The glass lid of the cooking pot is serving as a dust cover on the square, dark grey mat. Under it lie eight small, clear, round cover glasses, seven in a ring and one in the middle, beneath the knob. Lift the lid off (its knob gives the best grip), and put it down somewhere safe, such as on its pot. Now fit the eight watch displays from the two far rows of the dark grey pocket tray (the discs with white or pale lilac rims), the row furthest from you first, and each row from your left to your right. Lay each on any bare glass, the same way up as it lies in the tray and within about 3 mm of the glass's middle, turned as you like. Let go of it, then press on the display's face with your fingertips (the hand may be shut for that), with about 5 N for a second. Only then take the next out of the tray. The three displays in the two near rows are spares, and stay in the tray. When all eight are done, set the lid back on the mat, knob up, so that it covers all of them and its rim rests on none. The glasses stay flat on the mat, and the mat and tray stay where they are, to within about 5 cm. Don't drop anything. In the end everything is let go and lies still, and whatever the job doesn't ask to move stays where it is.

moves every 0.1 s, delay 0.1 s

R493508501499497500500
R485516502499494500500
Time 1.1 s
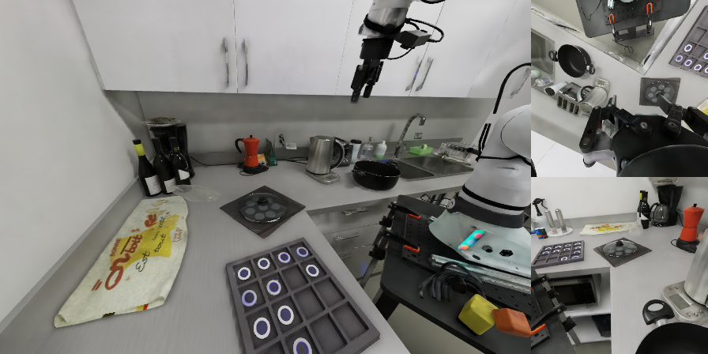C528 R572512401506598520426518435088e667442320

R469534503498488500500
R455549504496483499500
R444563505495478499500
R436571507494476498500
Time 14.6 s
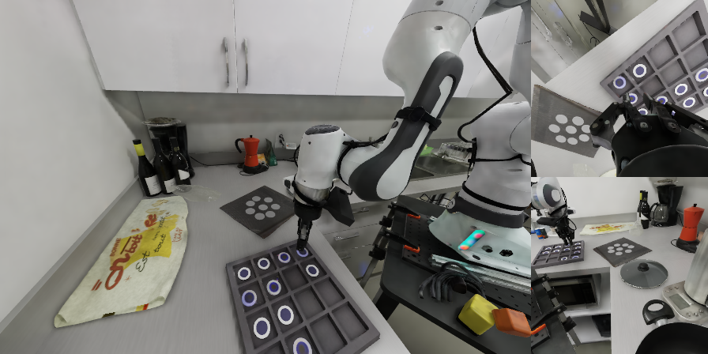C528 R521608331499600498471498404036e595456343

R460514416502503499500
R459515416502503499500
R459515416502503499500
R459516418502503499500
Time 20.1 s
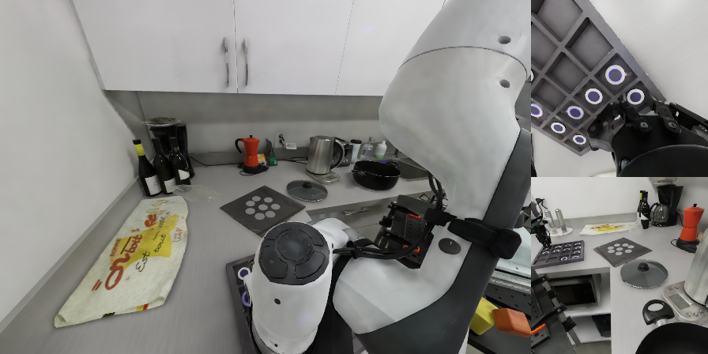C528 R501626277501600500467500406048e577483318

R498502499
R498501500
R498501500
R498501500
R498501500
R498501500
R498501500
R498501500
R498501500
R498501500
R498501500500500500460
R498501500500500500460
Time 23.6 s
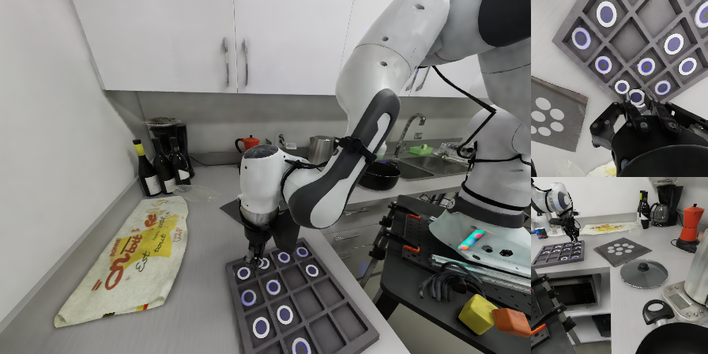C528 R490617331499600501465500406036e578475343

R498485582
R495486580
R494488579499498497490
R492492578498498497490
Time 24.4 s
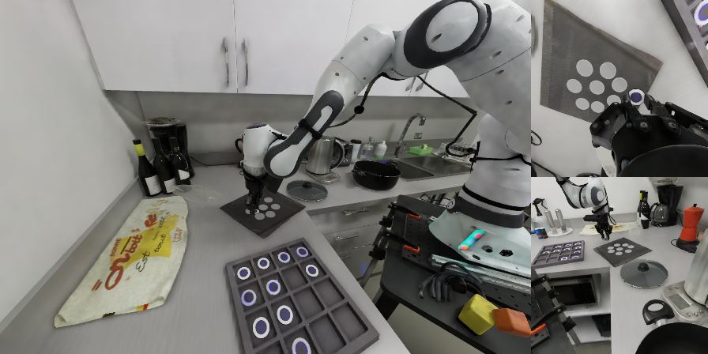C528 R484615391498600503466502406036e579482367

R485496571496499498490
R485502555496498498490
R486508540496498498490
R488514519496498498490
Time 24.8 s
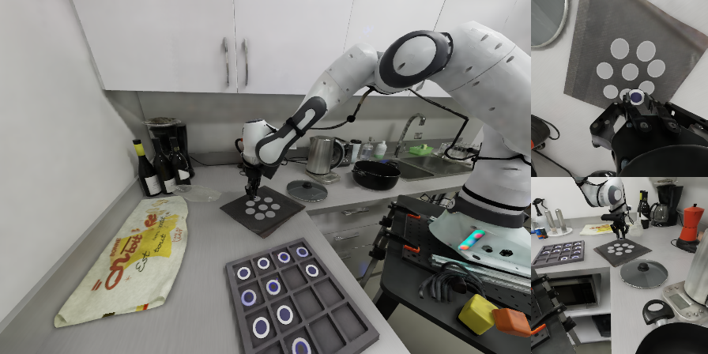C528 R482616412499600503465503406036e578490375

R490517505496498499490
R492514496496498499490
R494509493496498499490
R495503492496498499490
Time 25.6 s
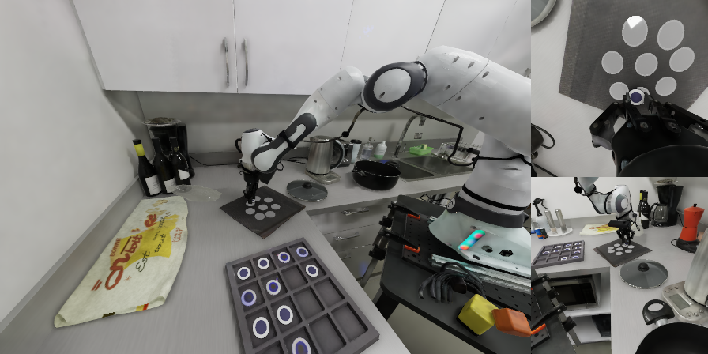C528 R479626418499600503466502406036e576502378

R499490489496499499490
R499490489496499499490
R499490489496499499490
R500490490497498499490
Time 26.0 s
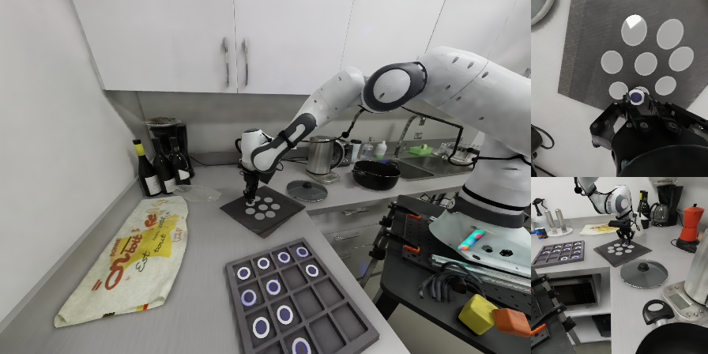C528 R479626417499600501466501406036e576502378

R501491492
R502493495
R503494497
R504496499
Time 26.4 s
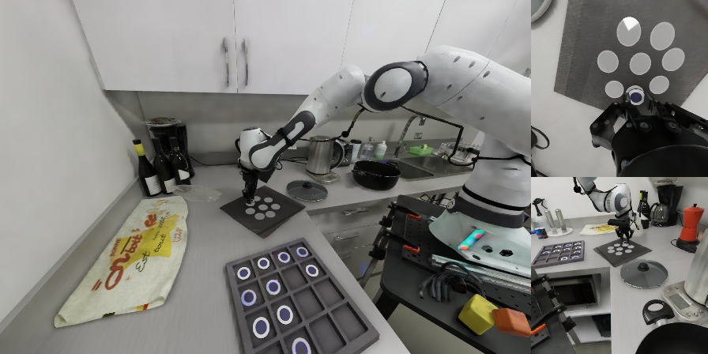C528 R478624415499600500467499406036e576501377

R504498500
R504500500
R504501500
R503501500
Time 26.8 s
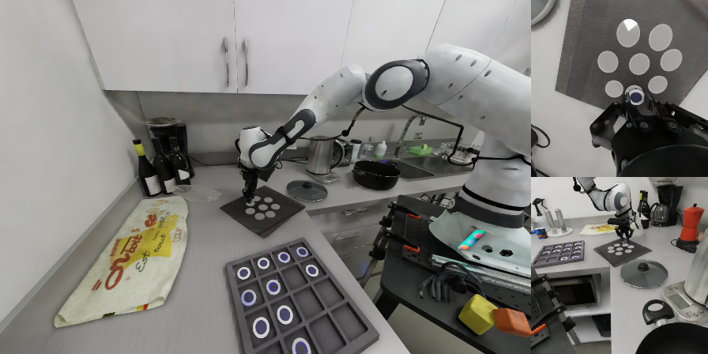C528 R478624415500600500467499405036e576501377

R502500501
hold
R500500502
R499500502
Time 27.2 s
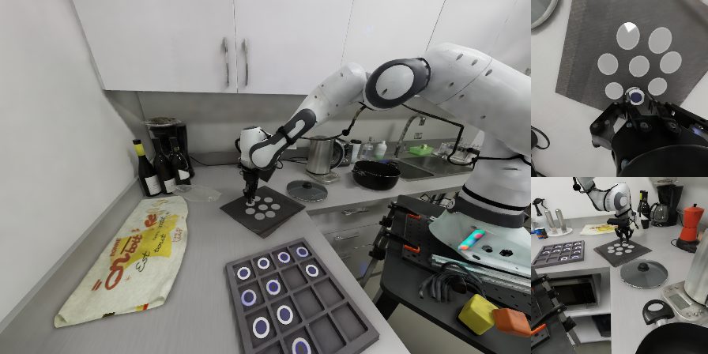C528 R479624415500600499467500405036e576500377

R499501501
R498501501
R498501500
R498501500
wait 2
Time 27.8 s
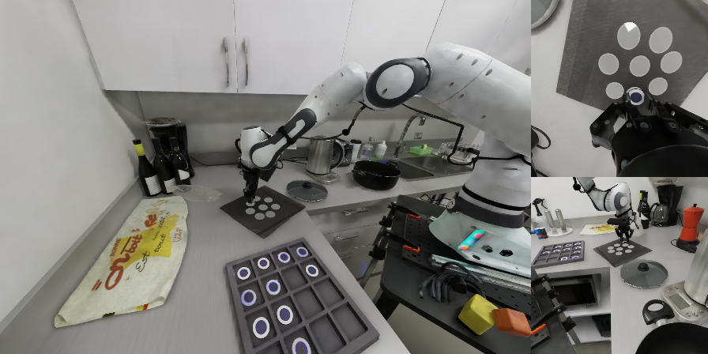C528 R479624415500600500467500406036e576500377

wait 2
R497502501
R495504502
R495506502
R495509502
R495510502
R495512502
R495511502
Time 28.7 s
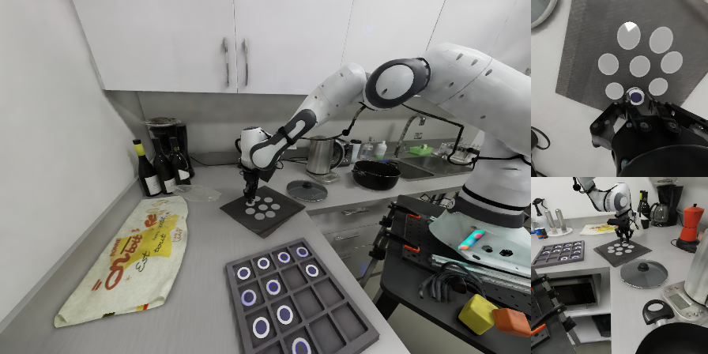C528 R480624415500600499467499406036e576500377

R495511503
R494509503
R494507503
R494506504
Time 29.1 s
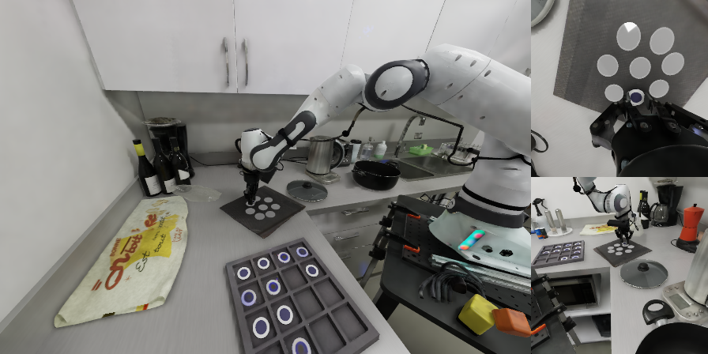C528 R480626415500600499467499406036e576501377

R493506504
R494505503
R495505503
R497503502
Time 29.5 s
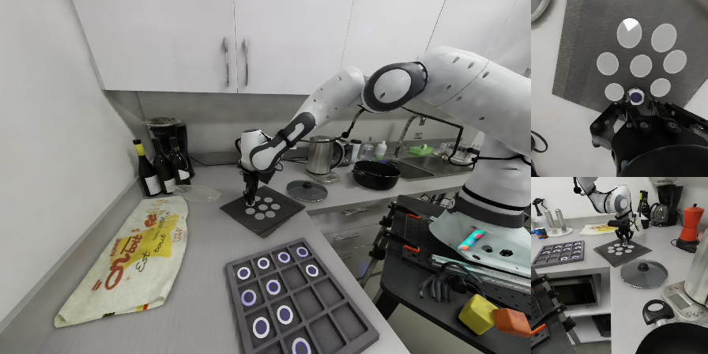C528 R479627415500600499467499406036e576502378

R498501501
hold
hold
R502499498
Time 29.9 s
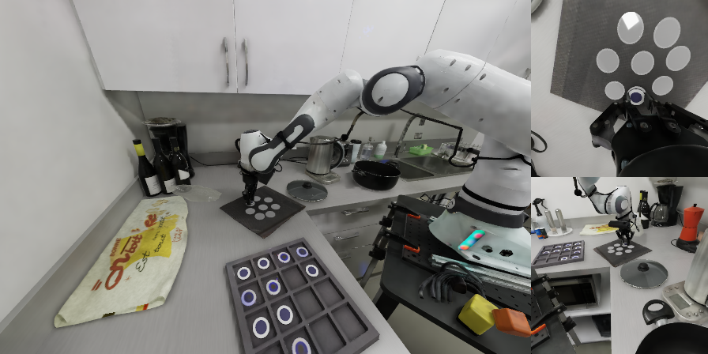C528 R478627416499600500467499406036e575504378

R502499498
R503499499
R503499500
R503499500
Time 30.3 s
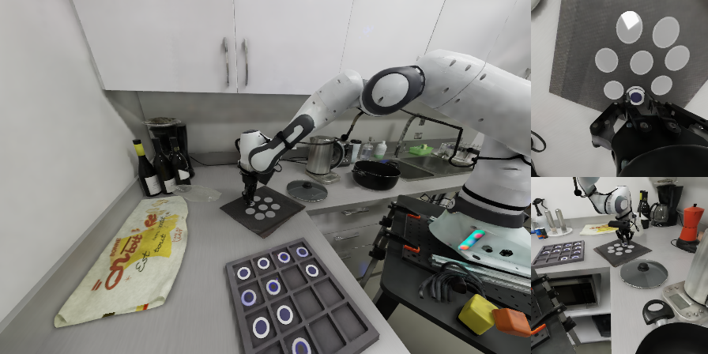C528 R477627415499600500467499406036e575504377

R503499500
R502499500
R502499500
R502499500
R502499500
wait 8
R500499500500500500515
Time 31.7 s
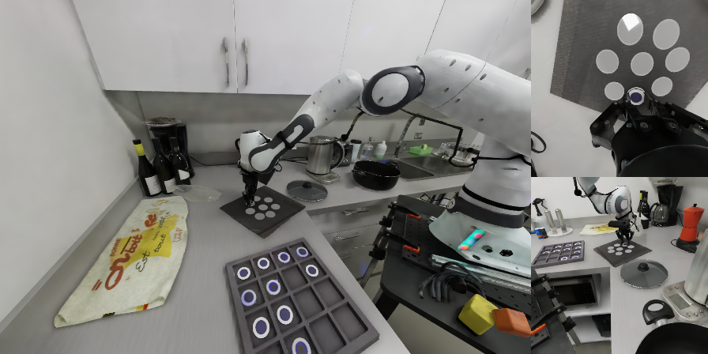C528 R478627416500600500467500406036e575504377

R500499500500500500515
R500498500500500500515
R500497499500500500508
R500495499
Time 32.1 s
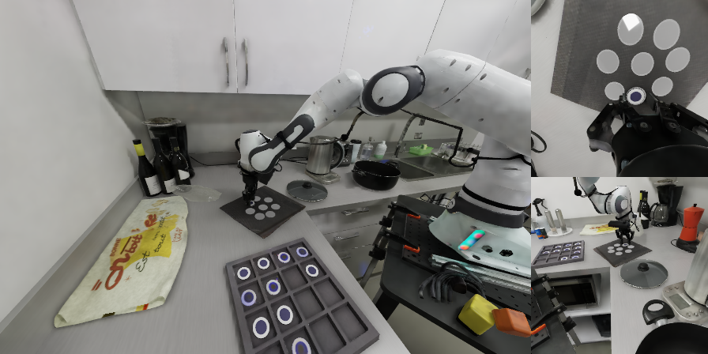C528 R478627416500600500467500405051e575504377

R500494499
R501493499
R501492498
R501493498500500500460
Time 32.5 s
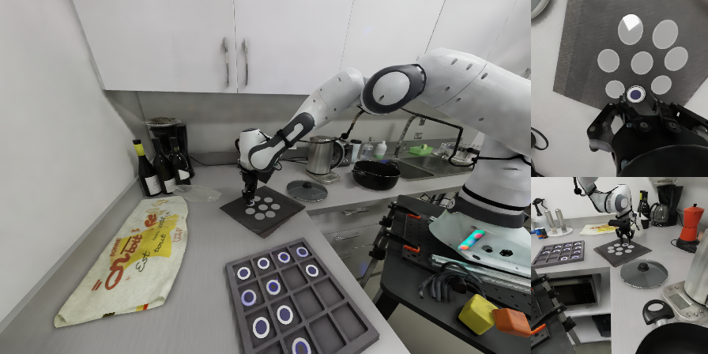C528 R478626416500600500467500405050e575503377

R502494498500501500460
R502498498500501499460
R502500498499501499463
R501505498500501500474
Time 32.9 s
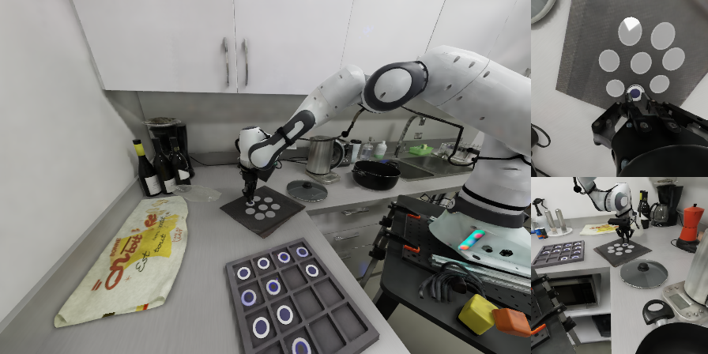C528 R478624416500600500467500405017e576502377

R500508499500501500483
R500509499500501500493
R499510499
R498512499
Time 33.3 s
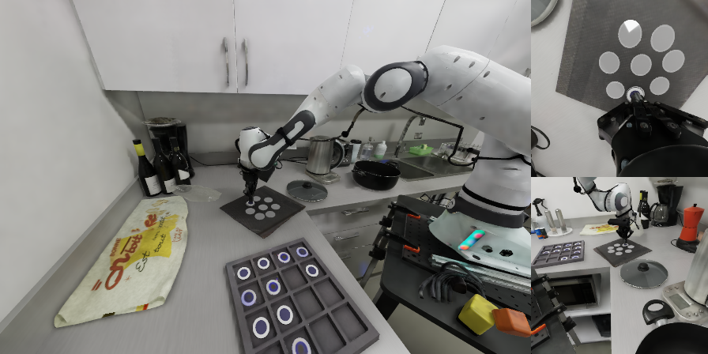C528 R479624416501600500467500405000e576502377

R497514499
R496513500
R496511500
R495509501
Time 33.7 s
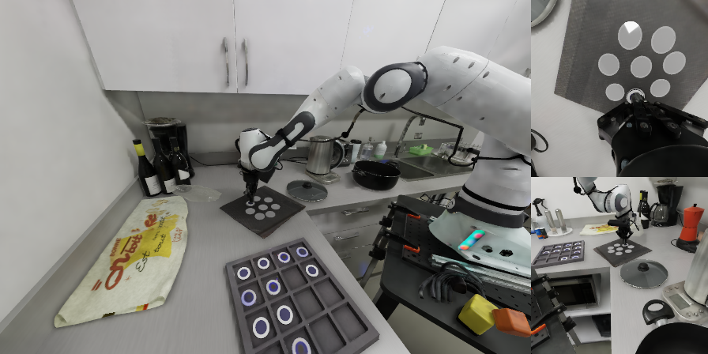C528 R480626415502600499468500405000e576502377

R494508501
R494508501
R494508501
R493507501
R493505502
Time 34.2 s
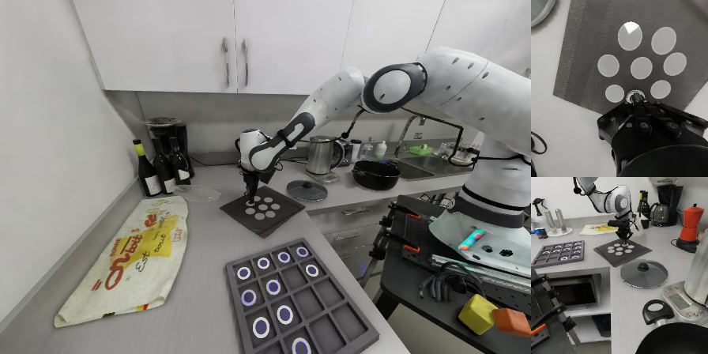C528 R480627415502600499468500405000e575503377

R493505502
R495505501
R496505501
R498505500
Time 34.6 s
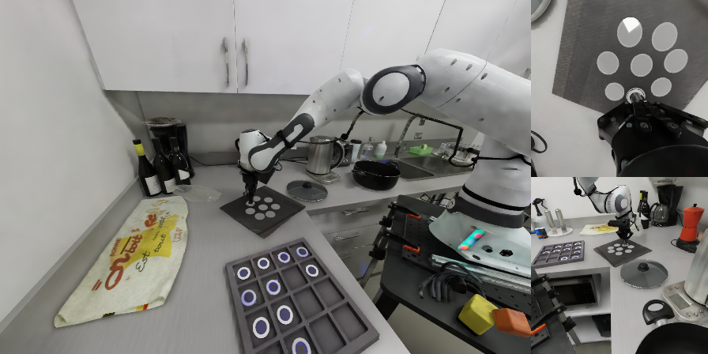C528 R479627415501600500467500406000e575504377

R499505500
R500504500
R500504500
R500504500
R500504500
R500504500
R500504500
R500504500
R500504500
R502498499
R504491498
R505482498
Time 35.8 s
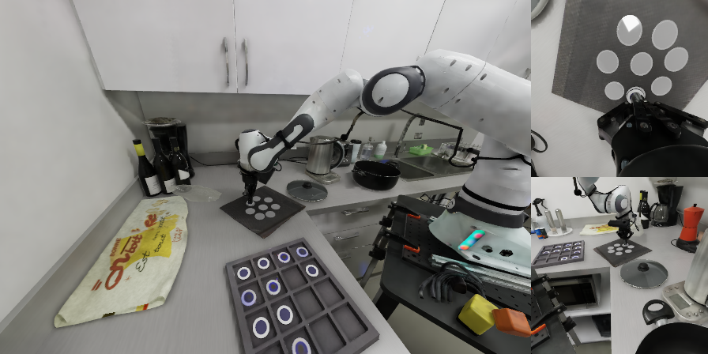C528 R478627416501600500467500406000e575504377

R506473497
R510461484499499500536
R512449471499499499536
R517454443499499498533
